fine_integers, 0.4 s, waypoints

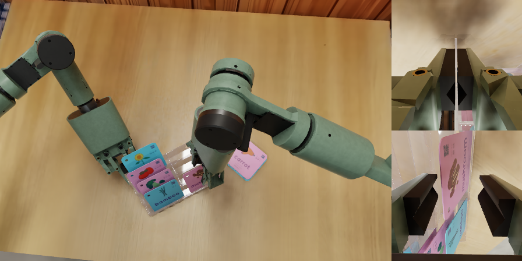R 358 59 87, -21 12 -97, -87 -47 13, 35. L 350 231 34, -61 -34 -72, 48 -88 0, 2. Camera 247 49 781, 28 4 -96, 3 -100 -3
35833,5937,8666,26619,-16108,-3888,3546,34987,23068,3438,26594,6782,-10809,158

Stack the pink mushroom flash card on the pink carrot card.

34870,5459,8516,26412,-15968,-4123,871,35170,22585,3599,26595,6829,-10775,0
